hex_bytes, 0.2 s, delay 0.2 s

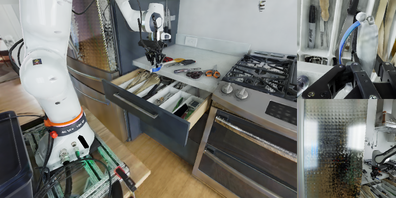R 34 380 903, -2 100 -2, -85 -1 52, 28. Camera 426, -1 58 81, 100 2 0

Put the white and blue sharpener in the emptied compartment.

8C371385E7F6804835FF1
